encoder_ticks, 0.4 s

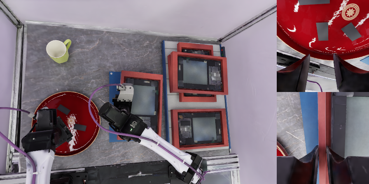R joints 54 132 121 -58 36 49, 358 64 106, 64 -9 -77, -6 -100 6, 13. L joints 6 82 57 -64 -2 -29, 207 313 84, 1 3 -100, 57 -82 -1, 44. Camera 307 171 900, 13 -23 -96, -1 -97 23
2658,3544,3421,1387,2456,2611,13,2114,2984,2699,1319,2027,1720,44

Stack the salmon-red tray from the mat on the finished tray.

2675,3468,3468,1323,2486,2617,0,2114,2984,2699,1319,2027,1720,44
